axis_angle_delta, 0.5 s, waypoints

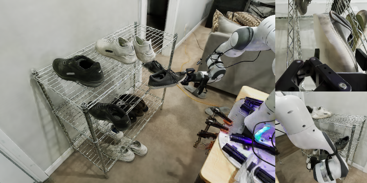R 512 -219 -58, 58 79 17, -9 -15 98, 66. Camera 178 677 634, 46 -58 -68, -78 -63 1

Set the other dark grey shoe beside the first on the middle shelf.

position: 10.0 4.3 -3.5; rotation: 0.01 0.00 -1.00 38.6; gripper: 2.6
